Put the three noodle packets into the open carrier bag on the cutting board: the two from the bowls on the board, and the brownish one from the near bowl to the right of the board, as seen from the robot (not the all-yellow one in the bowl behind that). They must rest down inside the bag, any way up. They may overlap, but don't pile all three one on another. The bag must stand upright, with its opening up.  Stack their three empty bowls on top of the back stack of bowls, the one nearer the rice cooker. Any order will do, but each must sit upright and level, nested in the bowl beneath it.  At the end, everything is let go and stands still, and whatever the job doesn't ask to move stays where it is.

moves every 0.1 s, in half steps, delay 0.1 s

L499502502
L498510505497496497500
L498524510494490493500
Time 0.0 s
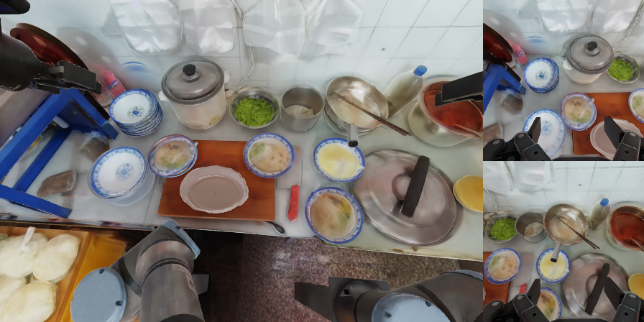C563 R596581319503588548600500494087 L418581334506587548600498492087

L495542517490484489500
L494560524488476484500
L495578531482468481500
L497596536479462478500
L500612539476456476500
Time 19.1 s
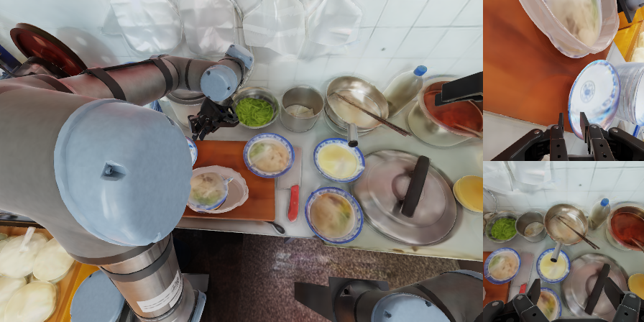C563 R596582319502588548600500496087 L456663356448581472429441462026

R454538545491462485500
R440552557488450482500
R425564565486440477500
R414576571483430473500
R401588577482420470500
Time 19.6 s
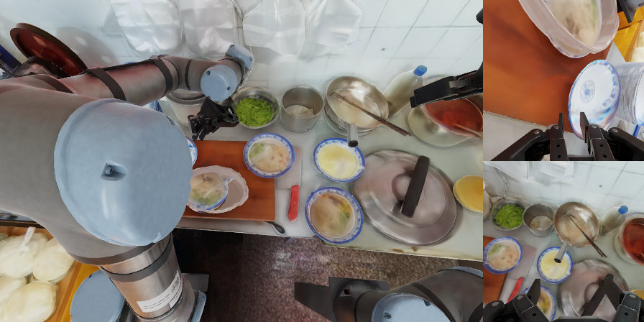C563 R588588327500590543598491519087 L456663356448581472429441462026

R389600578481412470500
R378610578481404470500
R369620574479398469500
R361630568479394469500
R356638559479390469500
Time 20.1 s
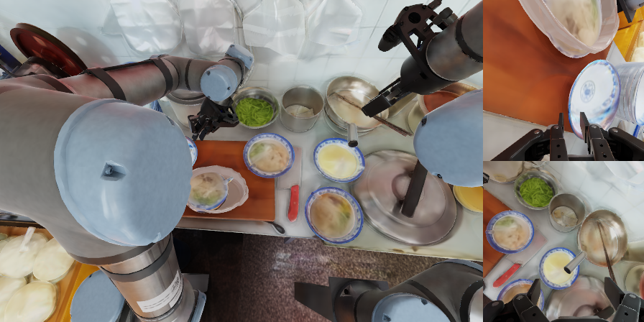C563 R571604339497594533575481563087 L456663356448581472429441462026

R353646551480386471500
R353652540479384473500
R356656530480384476500
R358656520480386476500
R363656510481388479500
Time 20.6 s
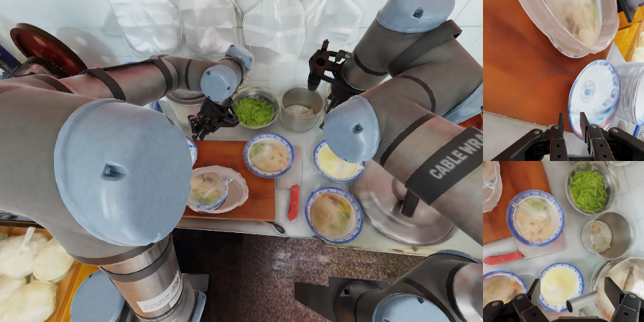C563 R551624345495598521529481594087 L456663356448581472429441462026

R368654501482392481500
R379648493481398483500
R388642486482404486500
R399632482483410488500
R411620478485418489500
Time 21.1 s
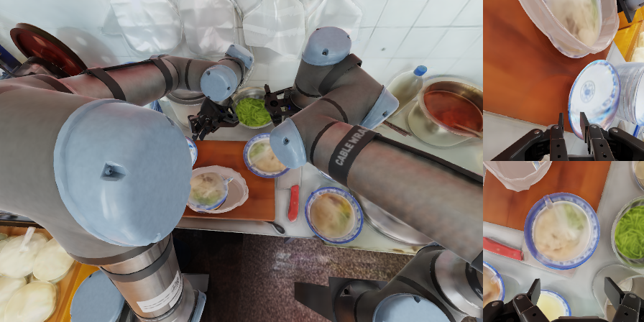C563 R531648346497600508469492595087 L456663356448581472429441462026

R423606477486428492500
R438592477488440493500
R450574480491452496500
R465554485493466497500
R478534490496478498500
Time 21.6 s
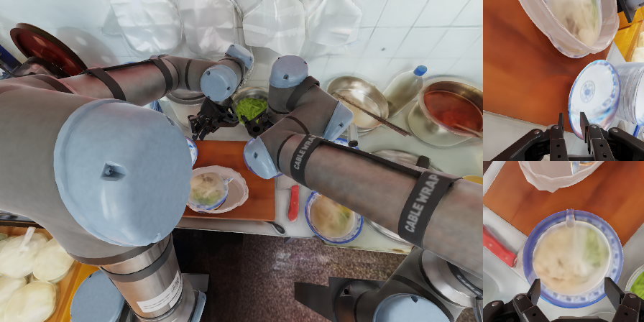C563 R521662343500600501440499580087 L456663356448581472429441462026

R487520494498488499500
R493510497498494499500
R497506497
R497504497
hold
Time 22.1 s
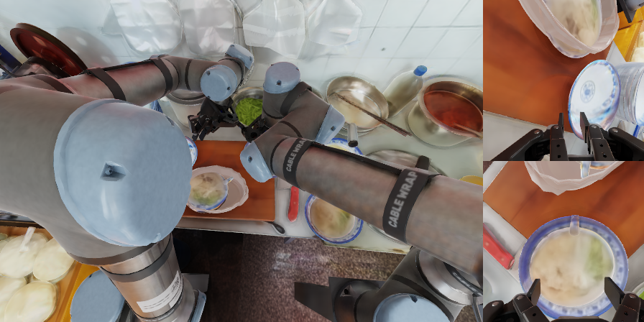C563 R519665342500600500436500577087 L456663356448581472429441462026

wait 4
R499510502 L495510498
R498520504 L487520494
R498532504 L482530490
R498538504 L476536490
R497542503 L474540489
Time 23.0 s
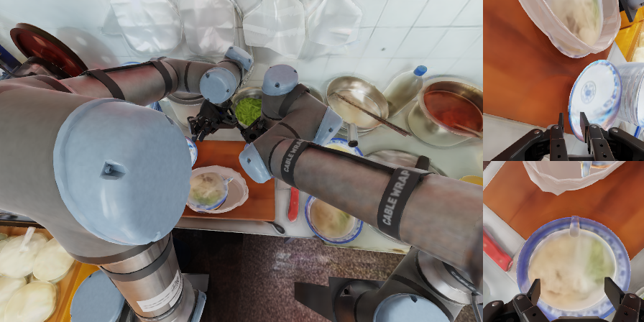C563 R519667342500600500436500577087 L455665355448581472429441462026

R497544503 L473540488
R497542503 L475538487
R497534501500500500460 L479532489500500500473
R499528502500500500460 L484526491500500500473
R499518502500500500460 L489518495500500500473
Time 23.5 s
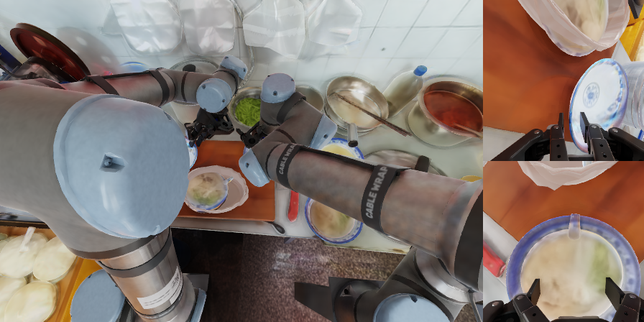C563 R518673342500600499436500577087 L452670353448581472429441461026

R500512500 L493512497
R500506500502500501460 L496508498500500500484
R500504500502500501460 L496506498500500500493
R500494500500500500460 L500492500500500500493
R500486500500500500460 L504480502500500500493
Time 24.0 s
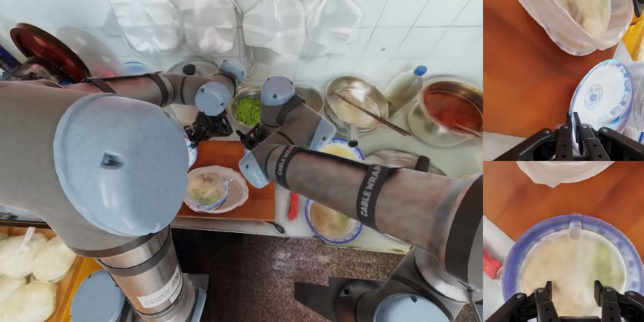C563 R518674342500600500436500577054 L451671353448581472429441461007

R500476500500500500460 L507468503
R500470500 L510458507
R499464502 L514454508
R499462502 L516452509
R499462502 L516452507
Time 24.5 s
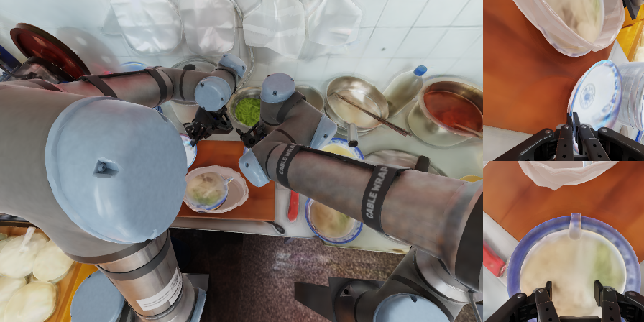C563 R518671342500600499436501577054 L452667353448581472429441461005

R499466502 L515456506
R499466502 L515456506
R499466502 L514456508
R499464502 L514454508
R499462502 L514452508
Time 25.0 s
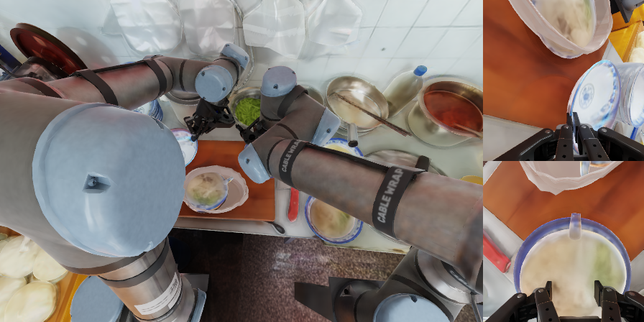C563 R518667342500600499436501577054 L454661354448581472429441461005

R499462502 L514450508
R499462502 L515450506
R499462502 L515450506
R499466502 L515456506
R499474502 L511466505
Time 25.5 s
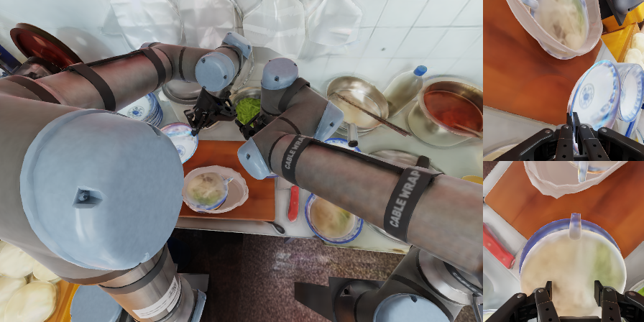C563 R518661342500600499436501577054 L456653355448581472429441461005

R499482502 L507478503
R499488502 L505486502
R499492502 L504492502
R500494500 L503496503
R500498500 L501496503
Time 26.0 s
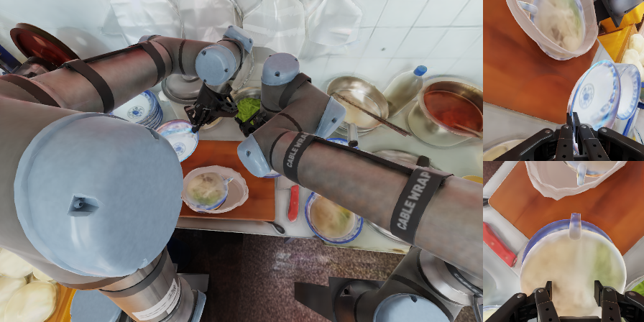C563 R518659342500600500436500577054 L457651355448581472429441461005

hold
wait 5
R492502492 L489496500500512500495
R483500484500504500490 L480492500500522500495
R476500476 L472490499500534500495
R478498480 L475492498500528500495
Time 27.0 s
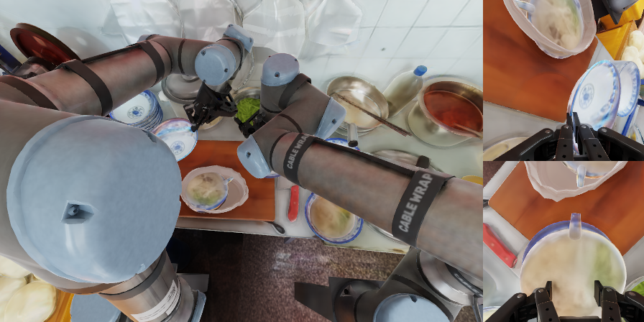C563 R517659341500600500436500577054 L455650356447581475427442465005

R475498478500506500490 L470490498500532500495
R472498475500508500490 L468490499500534500495
R468498473500508500490 L463488499502538501495
R473498477500506500490 L469490497500532500495
R474498475500506500490 L466490498502534501495
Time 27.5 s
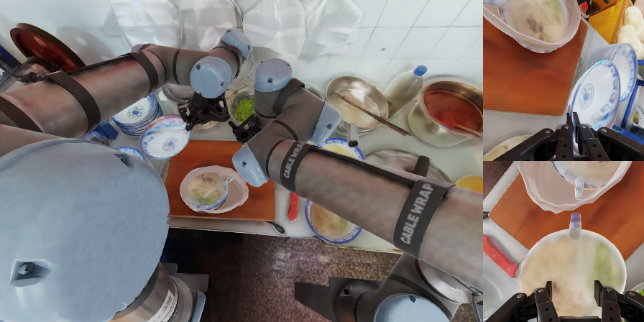C563 R513659337500600500439500579054 L451648356443581486422442479005

R472498475500506500490 L461490498502534501495
R469498471500508500490 L457488499502538501495
R475498478500506500490 L464490497499530502495
R473498477500506500490 L461490498499532502495
R472498475500506500490 L461490500499534502495
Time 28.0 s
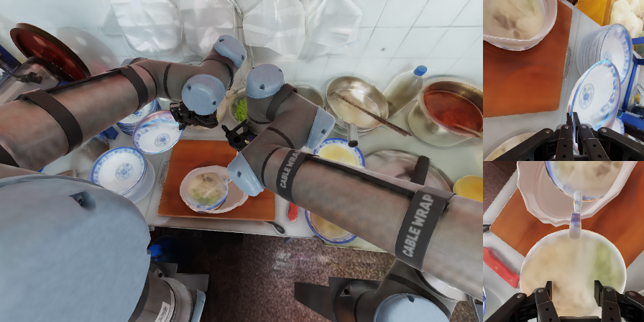C563 R509659334500600500442500581054 L446646356442581496419442492005

R470498474500508500490 L456490500500536500495
R474498475500506500490 L462492501502532501495
R474498475500508500490 L460492502502532501495
R472498475500508500490 L459492504502534501495
R470498474500508500490 L455492504502536501495
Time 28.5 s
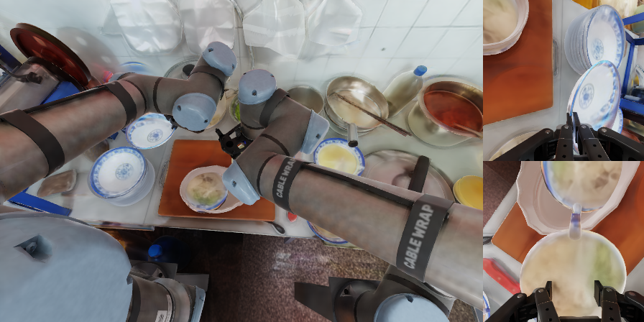C563 R505659330500600500445500583054 L440644356442581507419441506005

R473498477500506500490 L461494505500532500495
R474498475500506500490 L459494504500532500495
R472498475500506500490 L458496506500534500495
R470500474500506500490 L456496507500536500495
R474500475500506500490 L459496508502532501495
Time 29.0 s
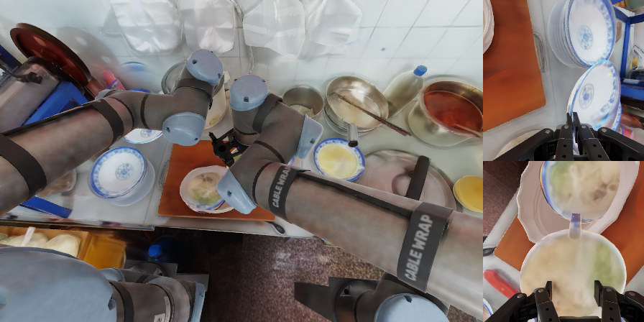C563 R501659326500600500447500585054 L434643357444581518422441520005

R474498475500506500490 L457496509502534501495
R474498475500506500490 L457496509502534501495
R472498475502508501490 L456498511502536501495
R474498475500506500490 L458498510500532500495
R472498475500506500490 L457500514500534500495
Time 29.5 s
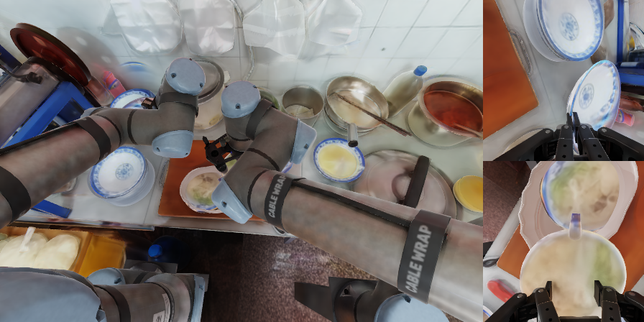C563 R497659323500600500450500587054 L428642359448581528427441534005

R472498475500506500490 L457500514500534500495
R472498475500506500490 L456500516502534501495
R474498475500506500490 L458500516502534501495
R474498475500508500490 L457500518502534501495
R472500475500508500490 L457500518502534501495
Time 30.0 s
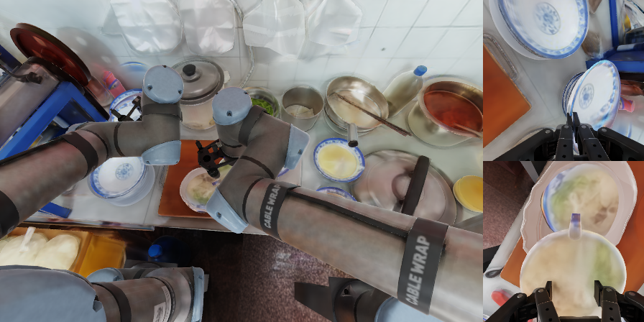C563 R493659319500600500453500588054 L421642361453580537434441546005

R472500475500508500490 L456502520502534501495
R472500475500506500490 L456502520500534500495
R474502475500506500490 L456502520500534500495
R474504475500506500490 L456502520500534500495
R474508475500506500490 L457502523502534501495
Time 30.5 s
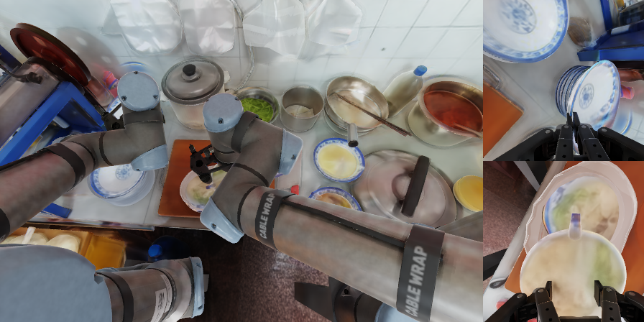C563 R488659315500600500456500590054 L415642364461580545443440557005

R476510476500506500490 L457502523502534501495
R479510482 L466502518502526501495
R483514484500506500490 L466502518502526501495
R486518487 L465502520502526501495
R486522487500506500490 L463504521500528500495
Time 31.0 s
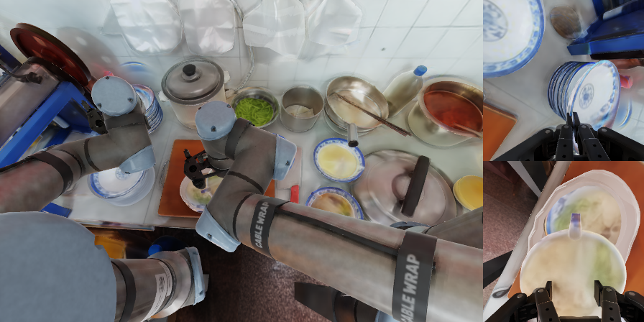C563 R485661312500600500459500591054 L410642367468580551453440564005

R488526488 L459504524500528500495
R489524491 L465506520500526500495
R492526492500506500490 L465512520500526500495
R493528495 L466516518503526499495
R495530496500506500490 L464522517503528499495
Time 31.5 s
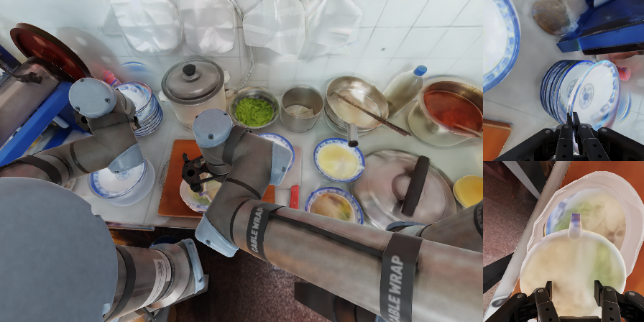C563 R484664311500600500462500592054 L404642371475579555462439570005

R497532497500506500490 L464526517501530498495
R498528499 L468524514500526500495
R498530499500506500490 L471528511500526500495
R498530499 L473534506500528500495
R500532500500506500490 L474538504502530501495
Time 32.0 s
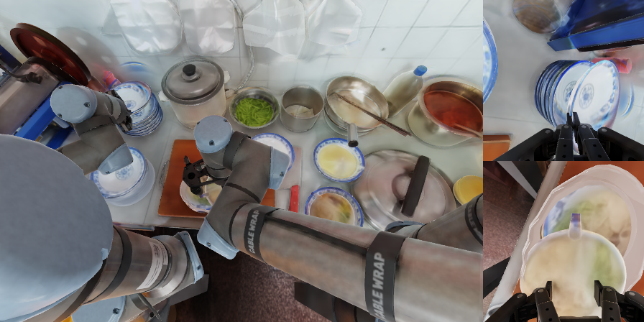C563 R483669310500600500464500593054 L399646373483579559472439574005

R500534500500506500490 L475542502502530501495
R500530500 L478538499502526501495
R500526500 L485532500501518498495
R500522500 L492526499501512498495
R500514500498502499519 L496518498501506498521
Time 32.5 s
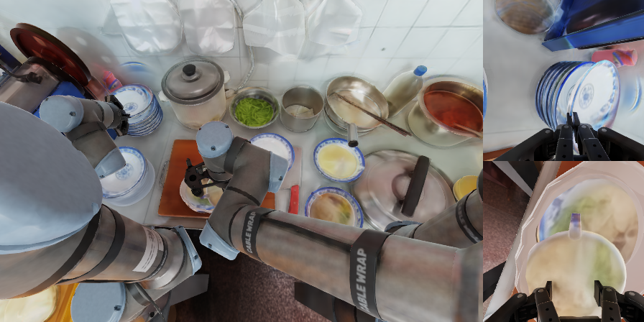C563 R483673310500600500467500594054 L396651373491579561483439577005

R500508500498502499519 L498512499500504500521
R500504500500500500519 L498508499500502500521
R500502500500500500519 L498504499500500500521
R500490500500500500527 L501494494500500500514
R500478500501500498515 L500482489
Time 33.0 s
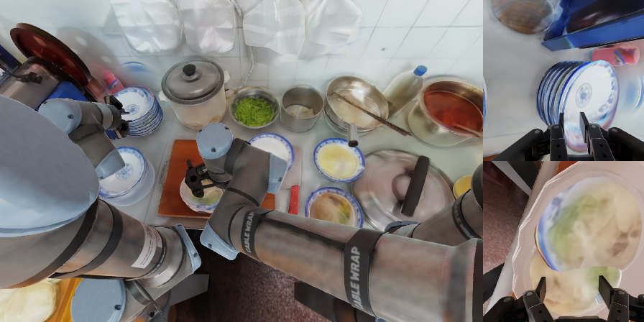C563 R483674310500600500467500594073 L396652373492579561484438577026

R502466501501500498515 L502470486
R500454500500500500515 L504462482
R500450500 L504458482
R498448499 L504456480
R498448499 L502456481
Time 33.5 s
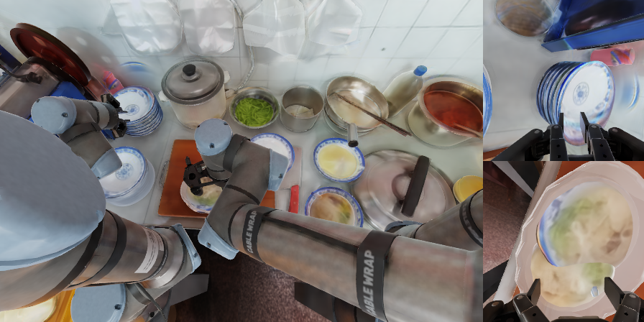C563 R483669310500600500467500594087 L396647371492579561484438577026

R500446500 L502454481
R500456500 L502462486
R500468500 L500472489
R500480500 L501482494
R500488500 L499488497
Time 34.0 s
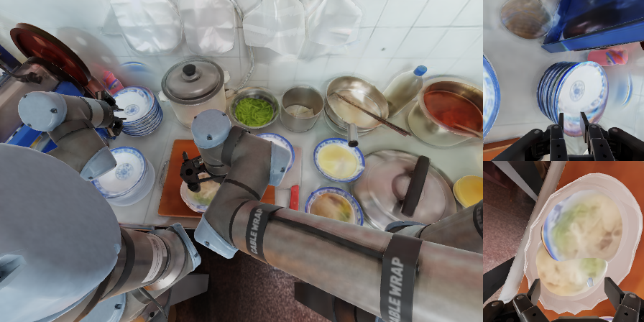C563 R483663310500600500467500594087 L397642369492579561484438577026

R500492500 L500494500
R500494500 L500496500
hold
hold
hold
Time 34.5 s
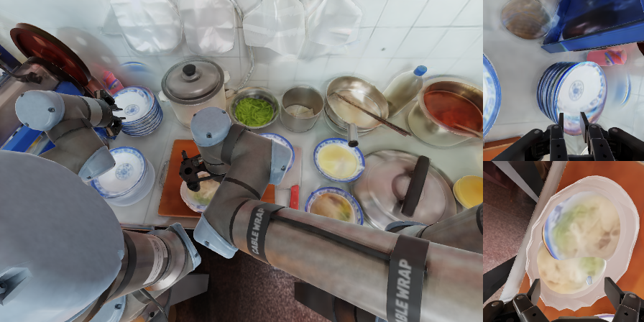C563 R483662310500600500467500594087 L397641368492579561484438577026

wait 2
R521500503500504500500
R578494506500512500500
R661490505500526500500
R751490495500540500500
R722492493500536500500
R772504469500544500500
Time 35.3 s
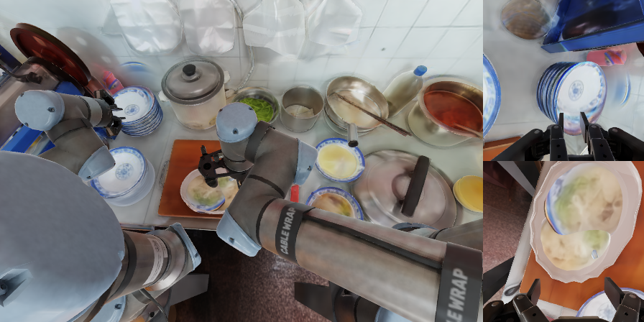C563 R503660311500600500478500597087 L397641368492579561484438577026

R704508469501534498500
R745524444500542500500
R770542418498548499500
R720540426498540499500
R724554408498542499500
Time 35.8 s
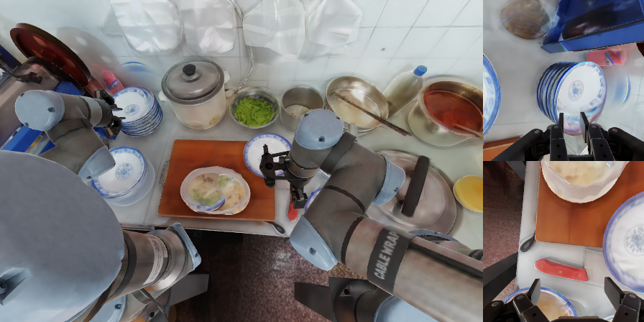C563 R540662304500600500499500600087 L397641368492579561484438577026

R697560405500540500500
R661554416500534500500
R613542436500524500500
R569528458500516500500
R536516477501508498500
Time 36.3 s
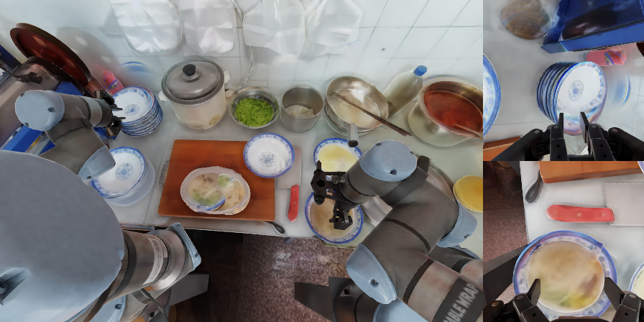C563 R564669293499600500516500599087 L397641368492579561484438577026

R518510488
R509506495
R503504497
hold
hold
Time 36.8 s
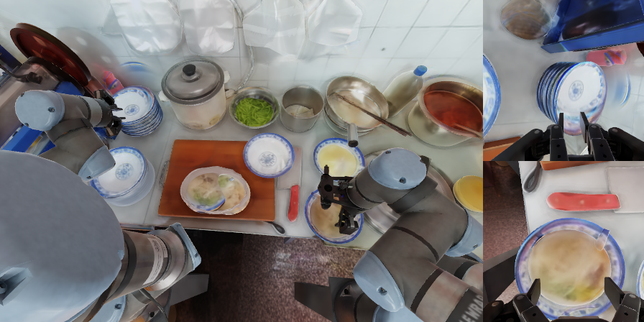C563 R567671291500600501518499598087 L397641368492579561484438577026

hold
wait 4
L506502501498504499500
L524508504496512500500
L554516506492528503500
L589526511489546504500
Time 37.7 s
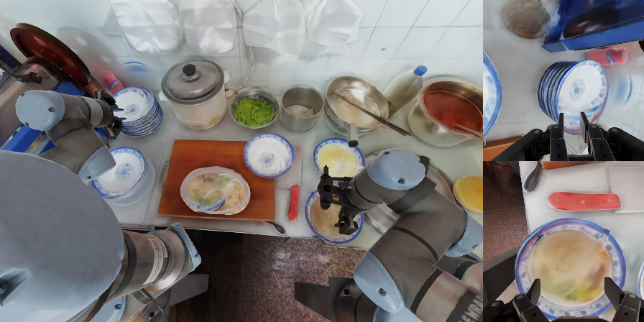C563 R566671291500600500518499598087 L398642368494579560486439578026

L626538512487564505500
L661548507486582507500
L693556499486596507500
L717560488486610507500
L735560472489618506500
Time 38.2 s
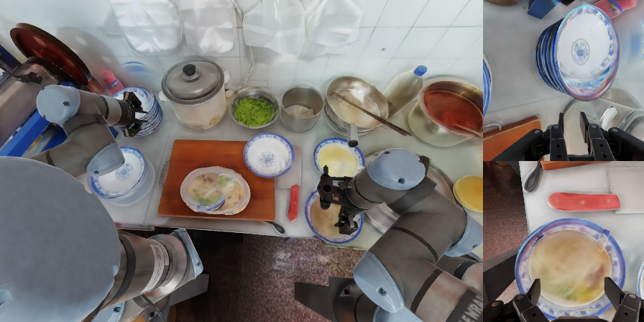C563 R566671291500600500518499598087 L420649369513584553519446582026

L746558457491626505500
L751556440495628502500
L749550426499630497500
L739546413502626495500
L725538405504620491500
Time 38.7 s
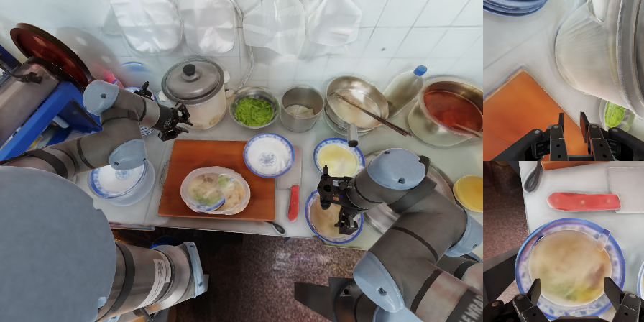C563 R566671291500600500518499598087 L457658361540586531567449554026

L705532400505610489500
L681524401506598487500
L651518409506584487500
L622514422506568487500
L587508442505550489500
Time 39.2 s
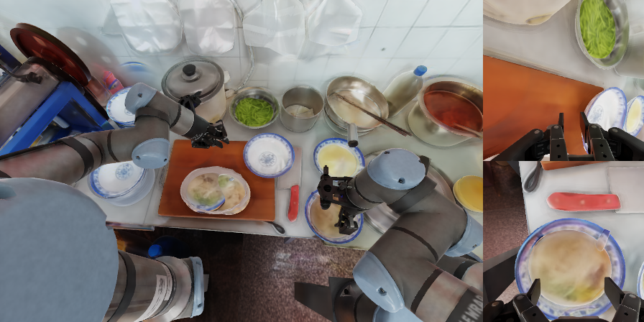C563 R566671291500600500518499598087 L483662348555583509582444516026

L555504463503532493500
L531502479502518496500
L517500492501510498500
L508500497
L504498500
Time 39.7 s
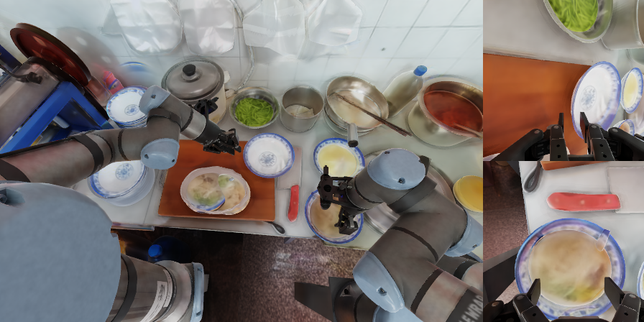C563 R566671291500600501518499598087 L492663342558581500581442501026

hold
hold
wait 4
R500510500 L506510501
R500520500 L513520499
R500530500 L522528501
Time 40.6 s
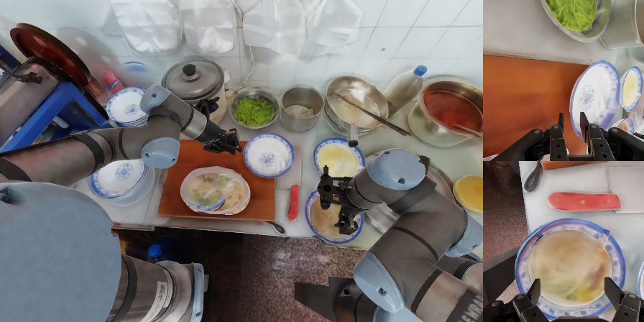C563 R566671291500600501518499598087 L493663342559581500581441500026

R501536498 L525536498
R501540498 L528540495
R501542498 L530540496
R499542497 L530540496
R498532499 L523532497
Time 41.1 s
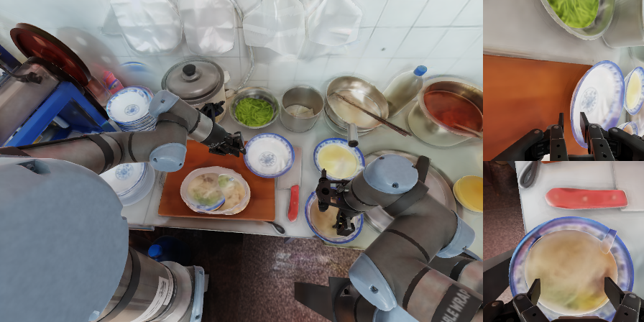C563 R567676291500600501518499598087 L496668342559581500581441500026

R498526499500500500460 L519526497500500500474
R500520500500500500460 L512520497500500500474
R500514500500500500460 L508514497500500500474
R500508500 L506508496
R500504500498500499460 L503506497500500500484
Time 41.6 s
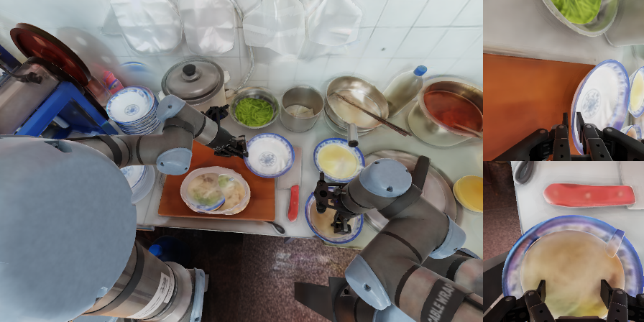C563 R566680291500600501518499598057 L499671342559581500581441500007

R500502500498500499460 L502504496500500500493
R500490500498500499460 L500492496500500500493
R500476500500500500460 L499480497498500499493
R500464500499500502460 L499468497
R499456502 L499458497
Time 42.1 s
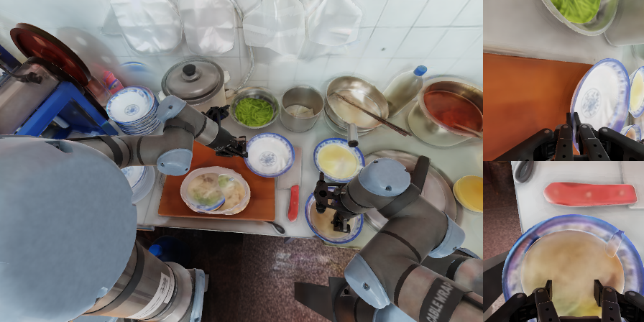C563 R567679291501600500518500598055 L499671342559581500581441500006

R500452500 L499450502
R500450500 L499448502
R498448499 L499446502
R498448499 L498446504
R497456501 L499456502
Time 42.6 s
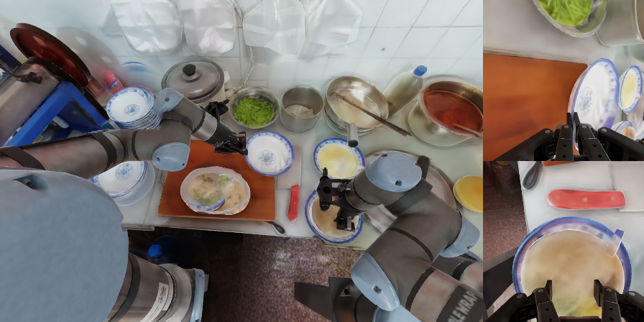C563 R567672291500600500518500598055 L500664342559581499581441500006

R497468501 L499468502
R499480502 L499478502
R499488502 L499486502
R499492502 L499492502
R499494502 L498494504
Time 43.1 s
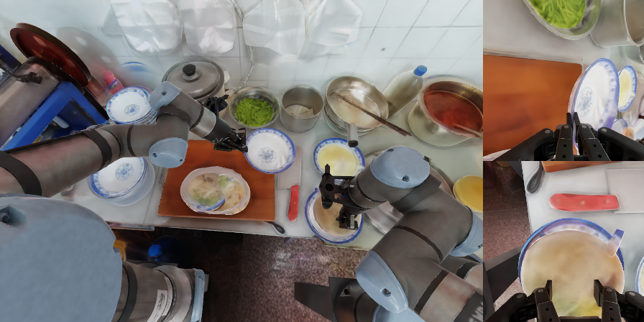C563 R567669291500600500518500598055 L500660342559581499581441500006

R500496500 L498496504
L499496502
hold
hold
hold
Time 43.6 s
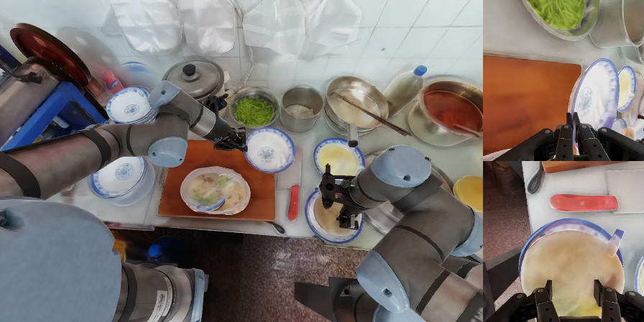C563 R567668291500600500518500598055 L499659342559581500581441500006

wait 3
R490500502 L487498499500496500494
R483498504501502498490 L477496497500490500494
R476496505501504498490 L466494494500486500494
R471494507 L459492493500484500494
R468494508500506500490 L455492493500484500494
R468494508 L453490492500484500494
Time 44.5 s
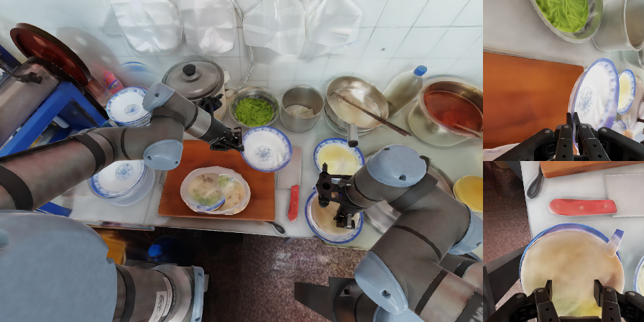C563 R564667291500600500519500598055 L495658341559581503581441504006

R468496508 L453490492500482500494
R468496508500504500490 L456492491500484500494
R466496507500506500490 L456492491500482500494
R466494507 L454492491500482500494
R466494507500506500490 L454490491500482500494
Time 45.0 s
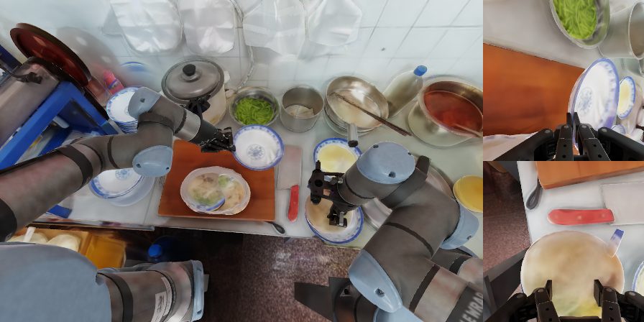C563 R559667292500600500522500598055 L488657341559581509580441511006

R466494509 L451490492500482500494
R466494509500506500490 L451490492500482500494
R466494509 L451490492500482500494
R464494508500506500490 L451490492500482500494
R469494506 L458492492500484500494
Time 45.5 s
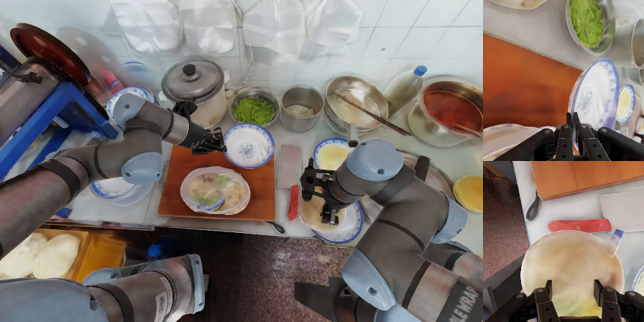C563 R554666294500600500525500597055 L481655340557581515578441518006

R469494506500506500490 L458492490500484500494
R469494506 L458492490500484500494
R466494507500506500490 L456492491500482500494
R464494508 L456492491498482499494
R464494508500506500490 L453492492498482499494
